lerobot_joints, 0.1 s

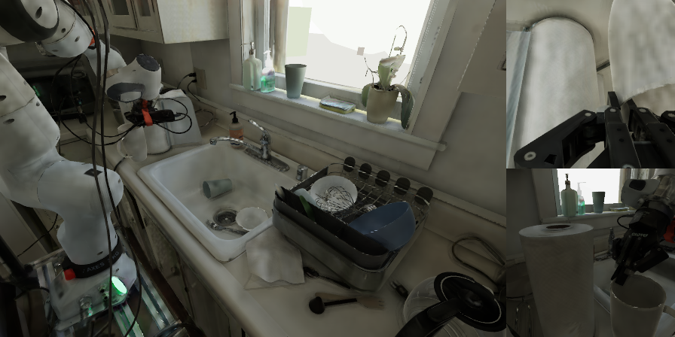R joints 34 -11 13 -143 61 148 -84, 329 434 177, 0 63 -78, -99 9 7, 6. Camera 4 -594 577, 58 61 -54, 73 -69 -1
{"j1.pos": 34.5, "j2.pos": -11.3, "j3.pos": 12.8, "j4.pos": -143.1, "j5.pos": 61.2, "j6.pos": 148.1, "j7.pos": -83.9, "grip.pos": 7}

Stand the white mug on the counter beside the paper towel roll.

{"j1.pos": 34.9, "j2.pos": -9.2, "j3.pos": 13.8, "j4.pos": -141.5, "j5.pos": 61.6, "j6.pos": 150.5, "j7.pos": -81.1, "grip.pos": 0}
